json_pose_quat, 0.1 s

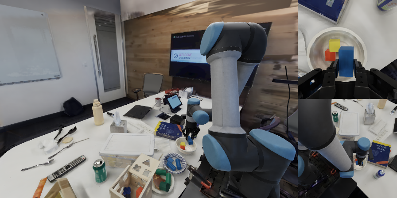R 340 -212 111, -3 -3 -100, -69 -72 4, 28. Camera 100 526 684, 61 -71 -36, -75 -66 1
{"arm": {"position": [0.340, -0.212, 0.111], "rotation": [0.021, 0.928, -0.372, -0.007], "gripper": 0.028}}

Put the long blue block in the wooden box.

{"arm": {"position": [0.339, -0.211, 0.136], "rotation": [0.020, 0.928, -0.372, -0.007], "gripper": 0.000}}
